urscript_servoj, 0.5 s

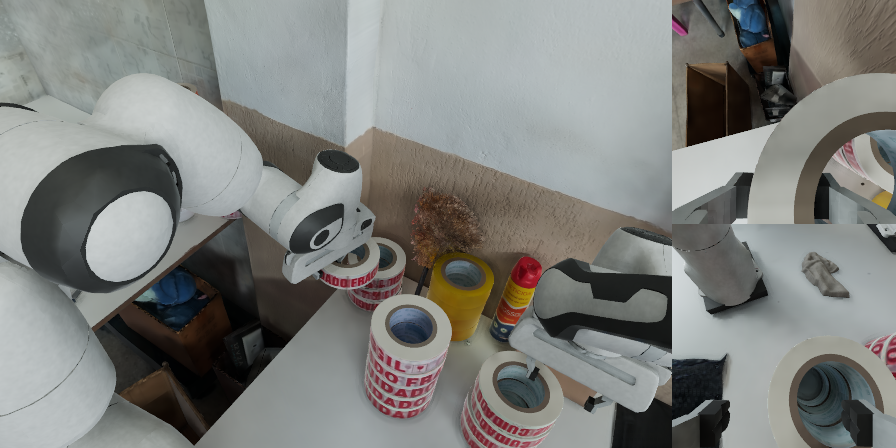R joints 10 -21 -6 -160 6 123 -113, 306 -266 219, -27 10 -96, 37 93 0, 77. L joints -11 0 -7 -141 12 143 -37, 463 171 215, 8 10 -99, 81 -58 0, 34. Camera -126 -6 873, 73 19 -66, 26 -97 0
servoj([0.1709, -0.3749, -0.1095, -2.7917, 0.1028, 2.1503, -1.9675]) # right
rq_move(4) # right
servoj([-0.1852, 0.0028, -0.1212, -2.4671, 0.2131, 2.5003, -0.6407]) # left
rq_move(145) # left

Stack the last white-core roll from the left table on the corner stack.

rq_move(0) # right
servoj([-0.2223, 0.3456, -0.1209, -2.0789, 0.2889, 2.4438, -0.7287]) # left
rq_move(255) # left
